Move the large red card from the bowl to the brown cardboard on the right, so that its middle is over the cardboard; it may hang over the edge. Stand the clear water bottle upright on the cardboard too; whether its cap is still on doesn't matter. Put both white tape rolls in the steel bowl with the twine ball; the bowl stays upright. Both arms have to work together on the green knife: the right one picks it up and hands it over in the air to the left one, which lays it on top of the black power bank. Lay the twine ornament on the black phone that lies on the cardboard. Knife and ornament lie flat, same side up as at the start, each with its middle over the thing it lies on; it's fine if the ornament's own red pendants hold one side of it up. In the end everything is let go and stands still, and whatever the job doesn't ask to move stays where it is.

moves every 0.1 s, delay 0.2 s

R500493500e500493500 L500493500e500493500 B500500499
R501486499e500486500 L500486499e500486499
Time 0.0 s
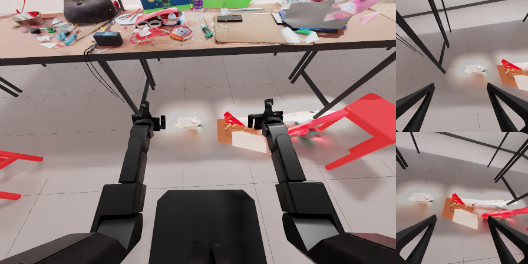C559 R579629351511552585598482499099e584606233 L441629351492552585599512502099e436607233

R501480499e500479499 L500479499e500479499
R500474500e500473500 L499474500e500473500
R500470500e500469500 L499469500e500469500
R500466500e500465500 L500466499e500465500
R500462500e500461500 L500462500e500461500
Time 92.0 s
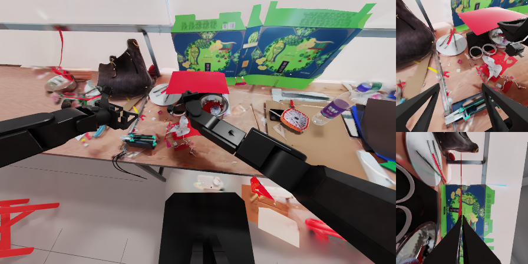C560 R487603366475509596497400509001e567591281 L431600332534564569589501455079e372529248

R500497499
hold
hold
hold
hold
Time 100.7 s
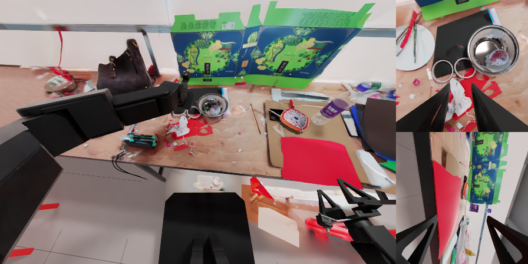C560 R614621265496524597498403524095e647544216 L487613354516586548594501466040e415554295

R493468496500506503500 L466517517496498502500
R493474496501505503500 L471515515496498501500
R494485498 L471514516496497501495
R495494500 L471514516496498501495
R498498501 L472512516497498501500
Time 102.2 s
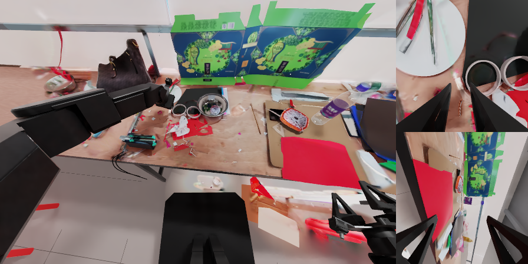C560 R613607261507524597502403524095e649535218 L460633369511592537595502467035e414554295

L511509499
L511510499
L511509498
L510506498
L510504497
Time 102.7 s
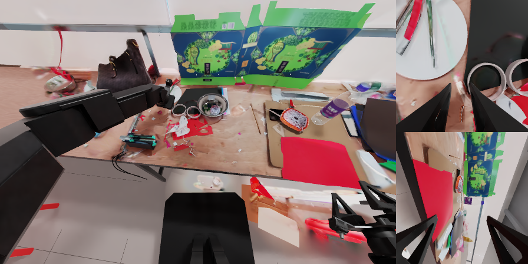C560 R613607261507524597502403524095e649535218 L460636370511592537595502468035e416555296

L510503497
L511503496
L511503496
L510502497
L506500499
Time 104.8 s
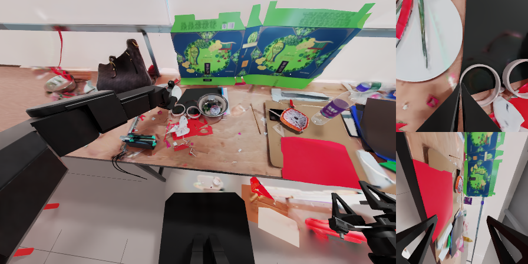C560 R613607261507524597502403524095e649535218 L462637370512592536595501467003e418556296

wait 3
L500487500
L500476500
L503460501
L497446506
L510455507501500499497
L526471504500500498497
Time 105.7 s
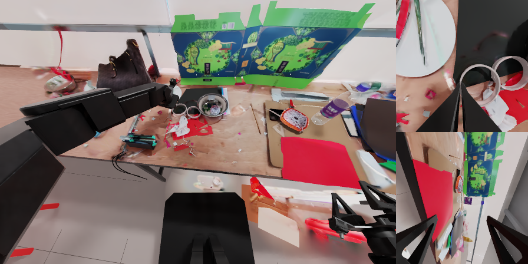C560 R613607261507524597502403524095e649535218 L465631367511594534594500467003e417554296

L535485499498501498497
L544489497498503497497
L542490500498501497497
L539490501498500498497
L524490504e516503506
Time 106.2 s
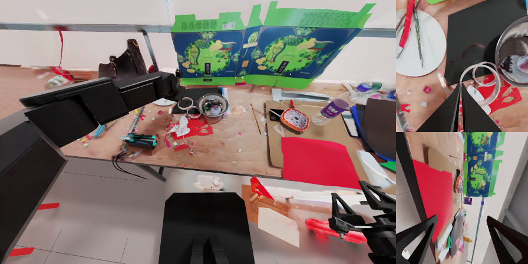C560 R613607261507524597502403524095e649535218 L477622367513594531595498468003e420551300

L523491504499500499497e516503505
L525494503498498498497
L534498500497499498497
L542496499497501497497
L538495500497500498497
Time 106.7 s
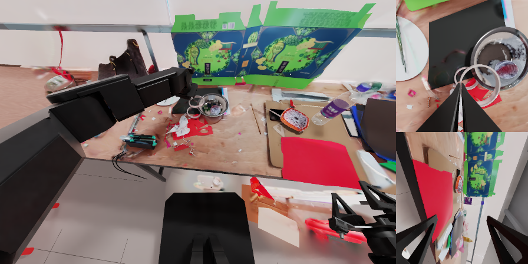C560 R613607261507524597502403524095e649535218 L492619367515595527594495468003e430552303

L533496501497499499497
L519495504
L513501506499499499497
L509507506
L508510505499497500497
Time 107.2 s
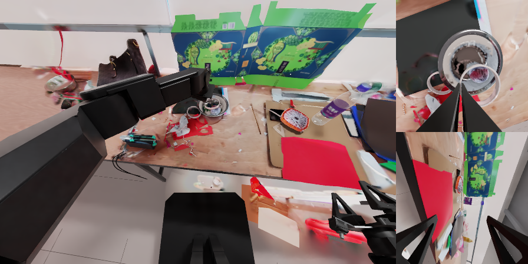C560 R613607261507524597502403524095e649535218 L509620364518596522593490466003e444554306

L507510502
L501513501
L495515501
L495512501
L498507500
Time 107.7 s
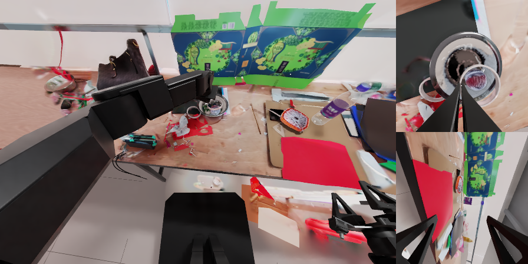C560 R613607261507524597502403524095e649535218 L512625366518596522594490467003e449555307

L500506500
L500507500
L499509500
L498509499
L498505500
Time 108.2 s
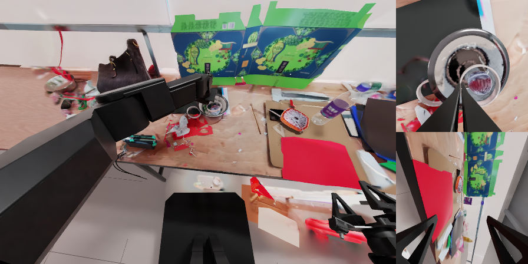C560 R613607261507524597502403524095e649535218 L512628366518596522594489468003e450557306

L498502500
hold
hold
L499500500500500500514
L499500500500500500512
L499500500500500500510
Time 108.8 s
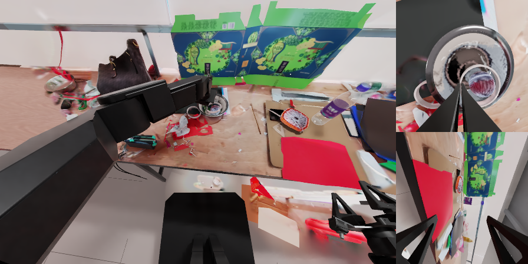C560 R613607261507524597502403524095e649535218 L512630366518596521594489468004e451558306

hold
hold
hold
hold
hold
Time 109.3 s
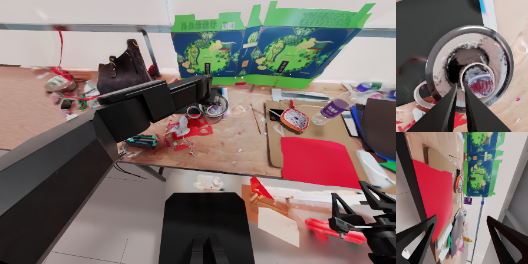C560 R613607261507524597502403524095e649535218 L512630366518596521594489468014e450558306

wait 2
L497490498
L495480496
L486468492504501500505
L470462490508501500505
L451468487514502501514
L443477483518502502512
L451488478514502501513
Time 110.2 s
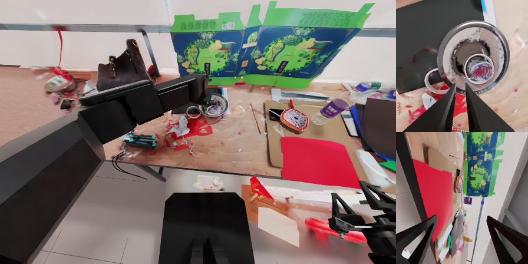C560 R613607261507524597502403524095e649535218 L504622362517595527595492469020e439557304

L463498474509503501507
L483497485505503501500
L498494493e492502494
L502495499e499503497
L503497498
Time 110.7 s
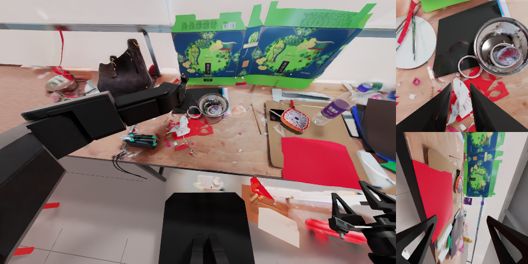C560 R613607261507524597502403524095e649535218 L483618356514589544595501468034e416557294

L504496499
L503495500
L503495501
L502496501
L501497501
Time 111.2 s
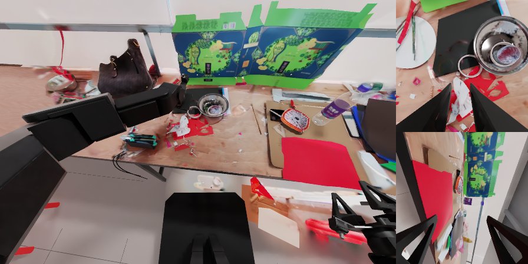C560 R613607261507524597502403524095e649535218 L484618355514588544595501467034e416558294

L501497500
L501498500
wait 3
L500510507497500500500
L500522513495500501500
L496531518494497503500
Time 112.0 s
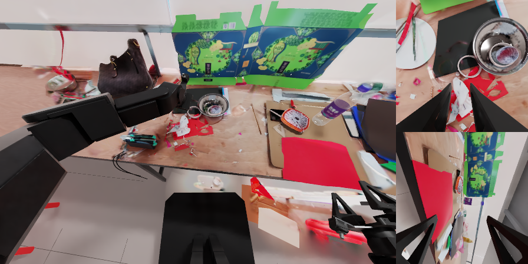C560 R613607261507524597502403524095e649535218 L485618355515588544594501466034e416558294

L493532517494497503500
L492528514494498503500
L491520509496497503500
L494517506498498502500
L497516504
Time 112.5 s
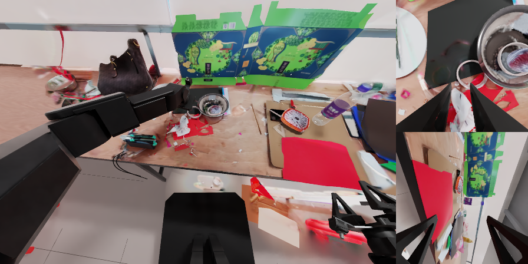C560 R613607261507524597502403524095e649535218 L486629362514592537594500466034e424560297

L498517503
L497516501498499501500
L497515498497499501500
L497514498498499501500
L497514498
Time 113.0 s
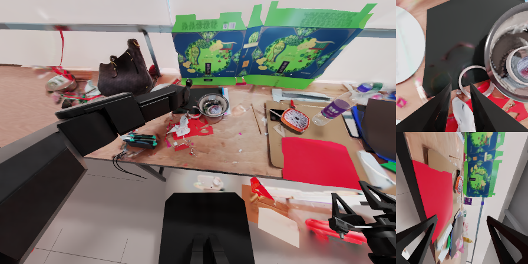C560 R613607261507524597502403524095e649535218 L486633366513592537594500466034e427561298

L498515498
L498514498
L497511497
L497508496
L496507496
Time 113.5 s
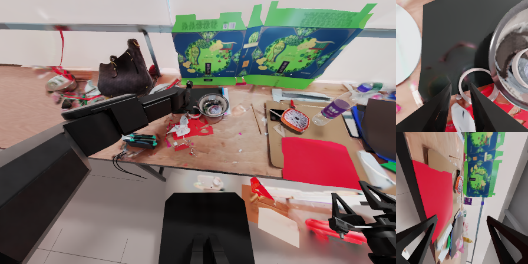C560 R613607261507524597502403524095e649535218 L486636367513592537594500467034e430562298

L497507496
L497507496
L498505496
L499502498
hold
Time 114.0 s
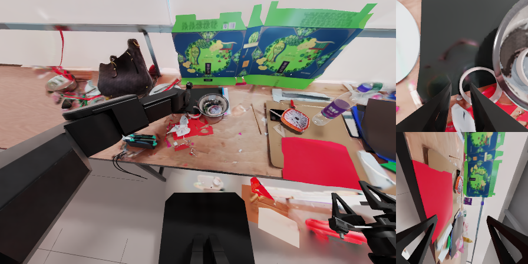C560 R613607261507524597502403524095e649535218 L485638366512592536594501467034e430563298

hold
hold
L500499500499500500465
L500499500500500500465
L500498501500500500480
L500498500500500500495
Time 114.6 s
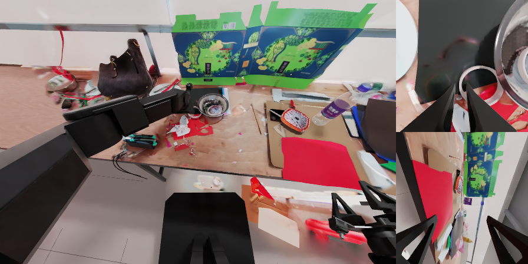C560 R613607261507524597502403524095e649535218 L485638366512593536594500467013e430563298

L500498501
L500498501500500500495
L500498500
L500498501
L501498501
L500498501
L500498501
L501498501
hold
L495496499
L488494497
L483481496
L477469496
